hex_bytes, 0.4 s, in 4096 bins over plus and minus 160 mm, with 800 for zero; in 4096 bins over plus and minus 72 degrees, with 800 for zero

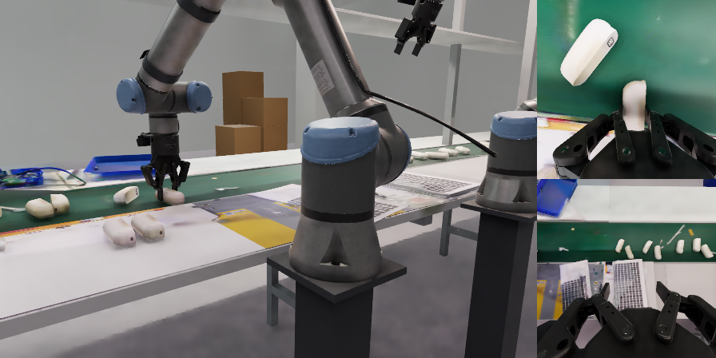R 436 -140 1286, -26 89 37, 81 -1 59, 87. L -280 260 1044, 0 100 0, 73 0 68, 39. Camera 275, 0 20 98, 100 0 0

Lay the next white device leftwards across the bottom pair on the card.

8008008008008008000028058026D0800800800FFF
